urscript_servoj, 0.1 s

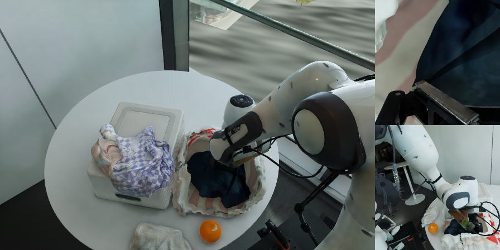R joints -19 17 7 -139 -4 157 -7, 483 -93 63, 1 1 -100, 3 100 1, 88. Camera 60 336 969, 56 -33 -76, -51 -86 0
servoj([-0.3342, 0.3018, 0.1257, -2.4268, -0.0684, 2.7424, -0.1270])
rq_move(0)

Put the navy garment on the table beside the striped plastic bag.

servoj([-0.3448, 0.2225, 0.1648, -2.4738, -0.0920, 2.7185, -0.2301])
